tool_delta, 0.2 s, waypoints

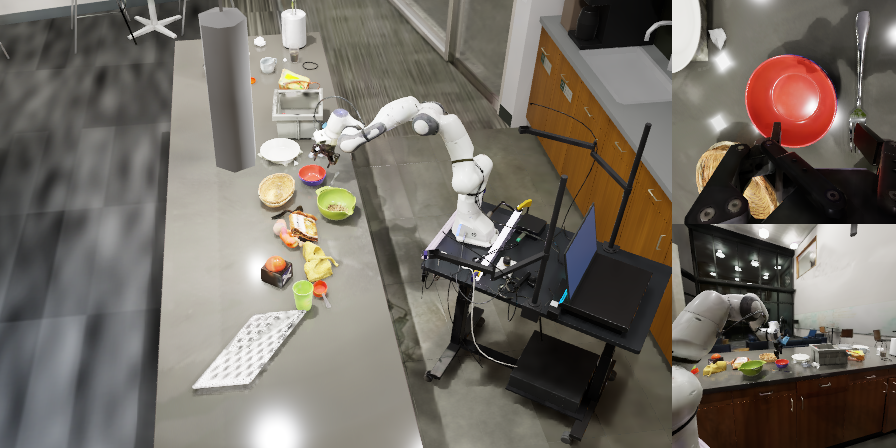R -83 2321 3233, -29 95 15, 86 32 -40, 74. Camera 2453, 0 64 77, 100 0 0

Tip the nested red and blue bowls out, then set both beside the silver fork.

R498515478496498500514
